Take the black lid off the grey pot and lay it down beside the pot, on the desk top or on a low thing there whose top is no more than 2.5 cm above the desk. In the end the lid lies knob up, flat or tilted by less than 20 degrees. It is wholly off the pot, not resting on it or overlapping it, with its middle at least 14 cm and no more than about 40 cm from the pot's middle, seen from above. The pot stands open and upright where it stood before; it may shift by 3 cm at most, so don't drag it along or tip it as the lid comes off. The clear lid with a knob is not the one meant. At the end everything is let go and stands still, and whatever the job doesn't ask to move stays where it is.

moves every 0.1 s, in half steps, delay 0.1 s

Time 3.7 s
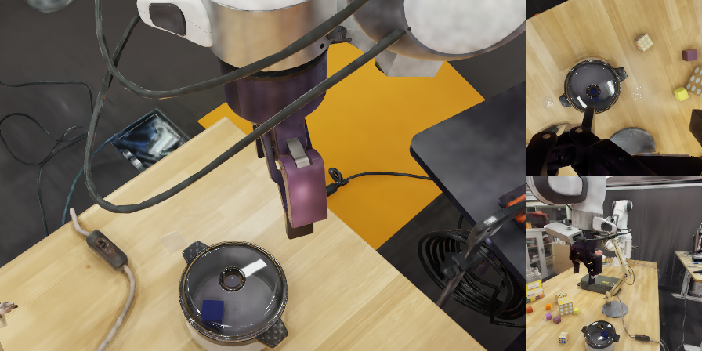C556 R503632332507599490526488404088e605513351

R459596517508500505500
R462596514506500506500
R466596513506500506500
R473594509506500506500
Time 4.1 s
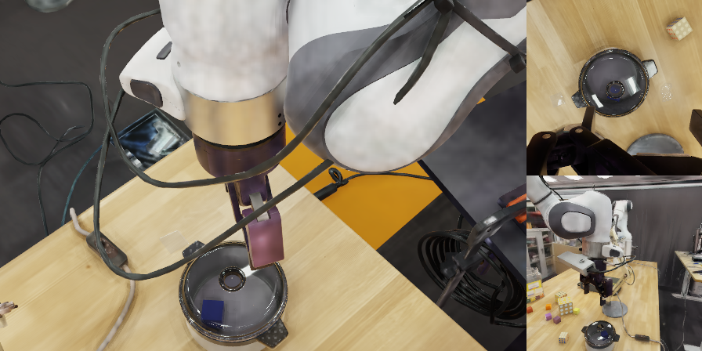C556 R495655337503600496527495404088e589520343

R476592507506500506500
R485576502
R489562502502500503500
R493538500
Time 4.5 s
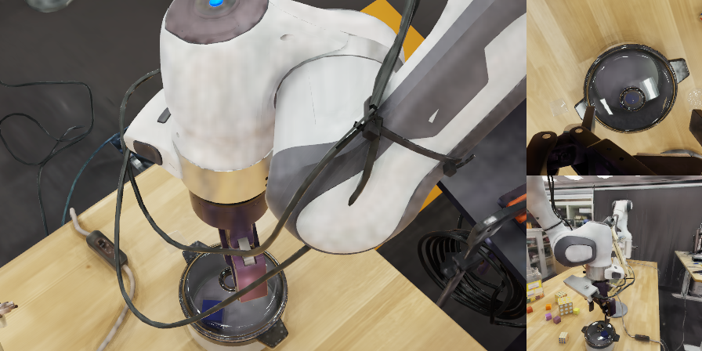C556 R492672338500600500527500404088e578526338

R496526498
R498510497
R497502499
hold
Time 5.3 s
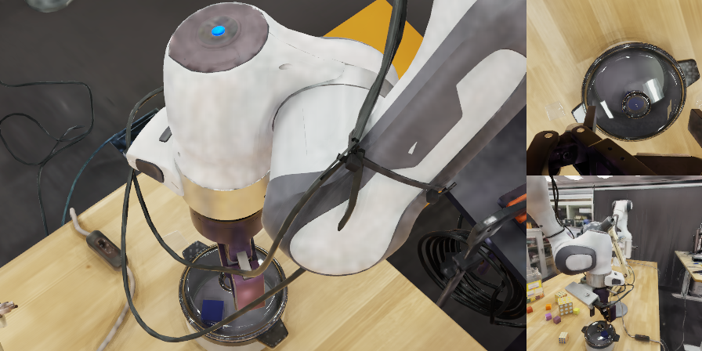C556 R491677338500600500527500404075e574530337

R496526500501500502483
R500516500500500500469
R500512500500500500478
R497506499500500500460
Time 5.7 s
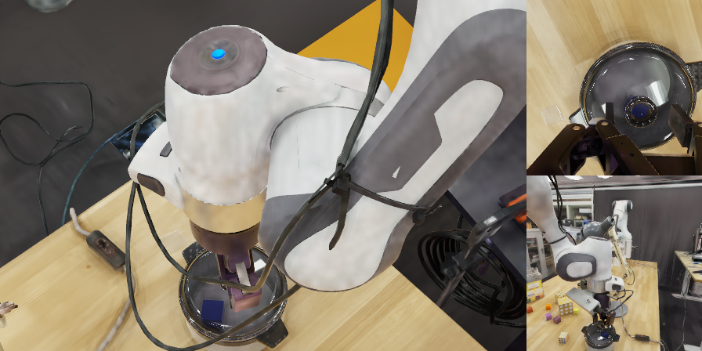C556 R490681338499600500528500404045e571532336

R500506500500500500460
R498502501500500500460
R498500501500500500466
R500490500500500500470
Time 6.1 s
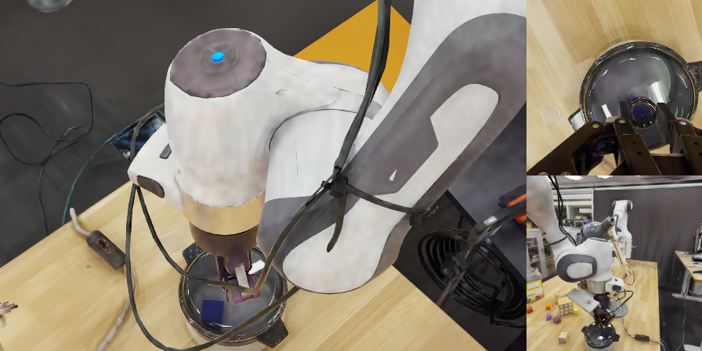C556 R490681338499600500528500404030e571532336

R500482500500500500470
R500464500500500500470
R503456501
R505464501
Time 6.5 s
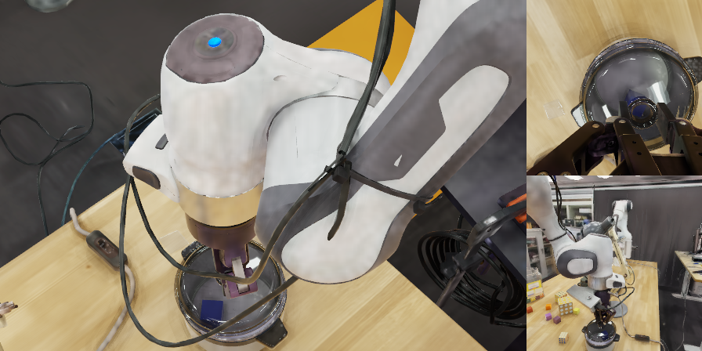C556 R490677338499600500528500404030e573530337

R505478501
R504494502
R503496501
hold
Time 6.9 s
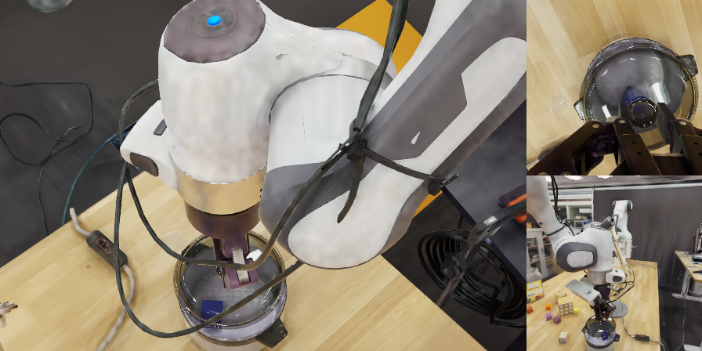C556 R490673338499600500528500404030e576528338

hold
hold
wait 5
R498498520
R496494540501502497490
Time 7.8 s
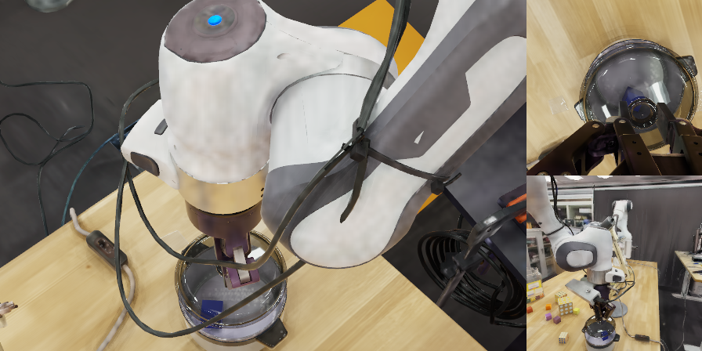C556 R490673339499600500527501404030e576528339

R491492571
R487490584
R488494593
R488498593
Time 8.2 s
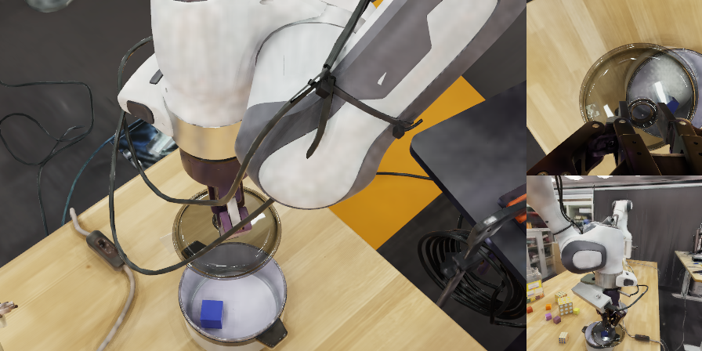C556 R489671357500600501527501404030e575528344

R487502592
R486506594
R487530580
R489552563
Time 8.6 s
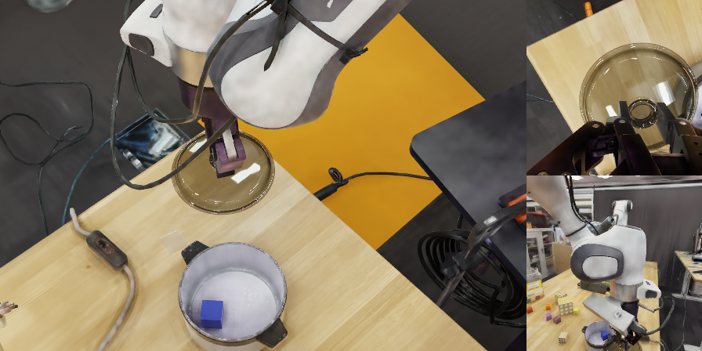C556 R487672376501600501527501404030e571531349

R491572531
R492574510
R493562497
R495554499
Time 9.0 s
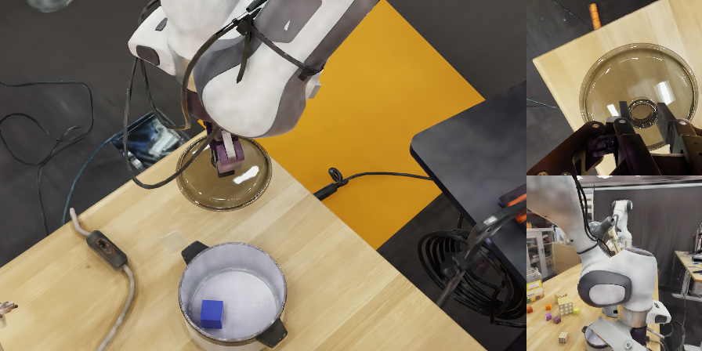C556 R487685380501600501527501404030e564537352

R494544501
R495538499
R495526499
R496520500
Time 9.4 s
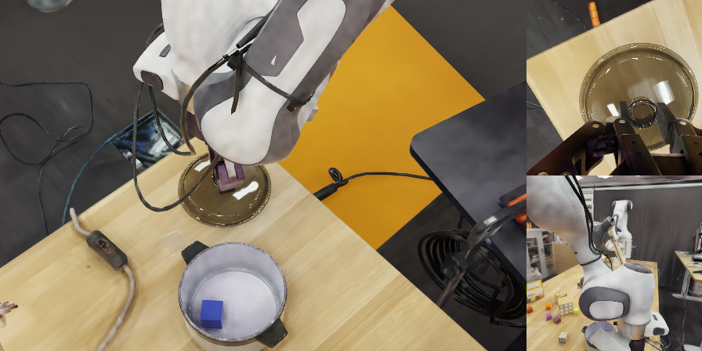C556 R486693380501600501527501404030e559542353

R496510500
R497506499
R497502499
hold
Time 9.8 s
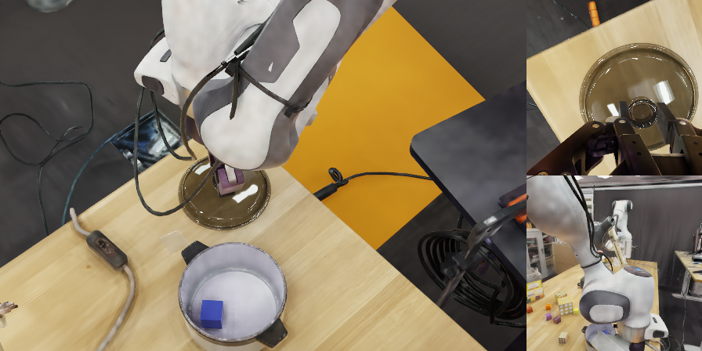C556 R486695381501600501527501404030e558544353

hold
hold
hold
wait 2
R500502500498498501519
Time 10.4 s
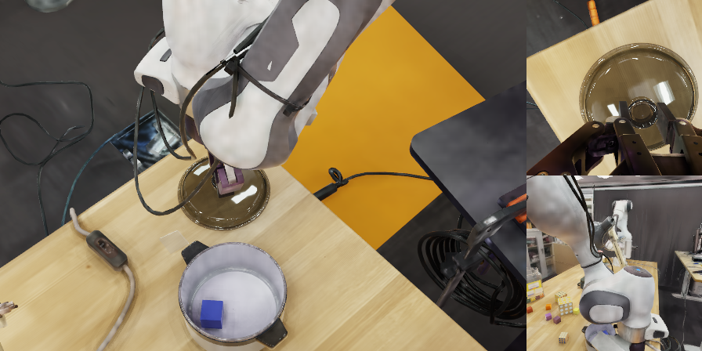C556 R486695381500600500527500404030e558544353

R500500500499498503519
R501484502499500503540
R503468498500500500533
R503432498499500498540
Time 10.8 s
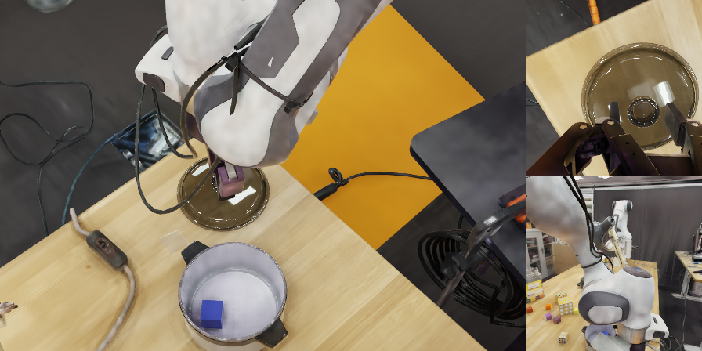C556 R486693381499600500527500404051e560542354

R504410500499500498532
R505400501500500500522
R508404502502500499513
R507448500
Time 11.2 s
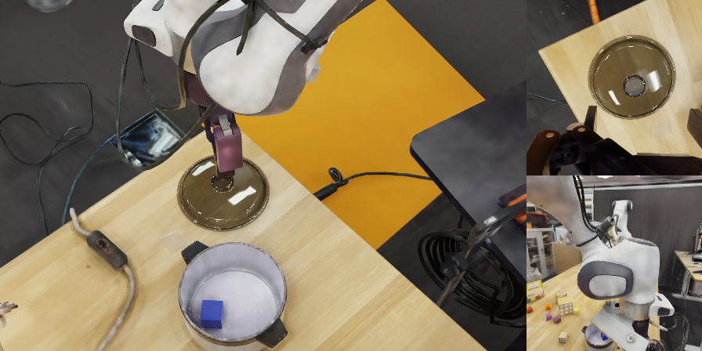C556 R485675381499600499527500404086e568533353

R506486499
R504512502
R499504503
R499496498
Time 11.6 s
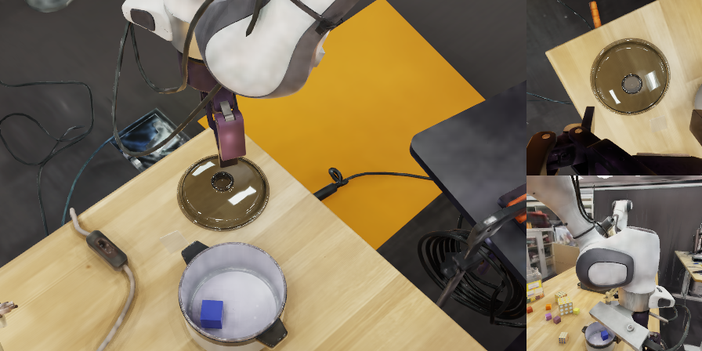C556 R486672381500600500527500404088e571530352

hold
hold
hold
hold
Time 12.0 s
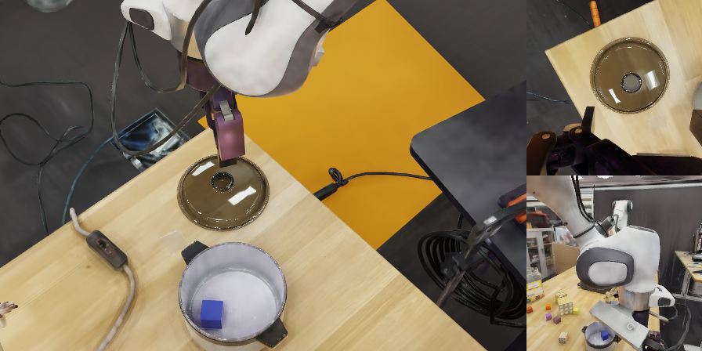C556 R486671381500600500527500404088e571530352

hold
hold
hold
hold
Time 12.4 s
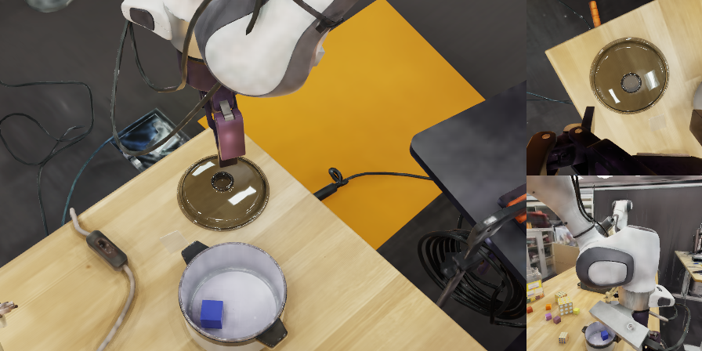C556 R486671381500600500527500404088e571530352

hold
hold
hold
hold
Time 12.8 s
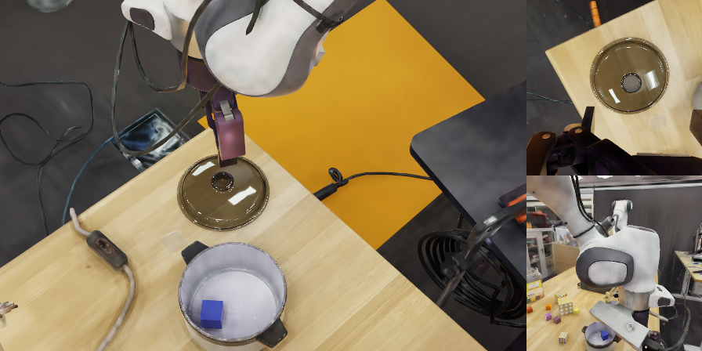C556 R486671381500600500527500404088e571530352

hold
hold
hold
hold
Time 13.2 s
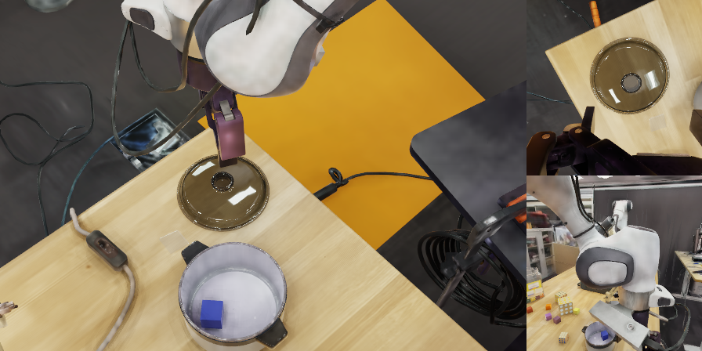C556 R486671381499600500527500404088e571530352

done
